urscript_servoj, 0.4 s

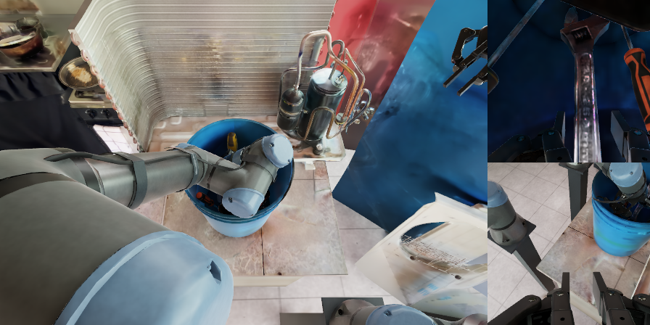R joints -104 -107 -59 -139 115 -146, 430 -406 536, -40 54 -74, 83 56 -4, 24. L joints -116 -107 -125 -43 126 77, 417 108 173, 21 56 -80, -96 27 -6, 45. Camera 46 20 875, 51 -2 -86, 0 -100 2
servoj([-1.8108, -1.8651, -1.0330, -2.4345, 2.0157, -2.5559]) # right
rq_move(186) # right
servoj([-2.0171, -1.8604, -2.1779, -0.7439, 2.2030, 1.3429]) # left
rq_move(125) # left

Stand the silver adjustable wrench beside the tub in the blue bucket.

servoj([-2.0126, -1.6903, -2.0891, -0.9841, 2.1073, 1.3552]) # left
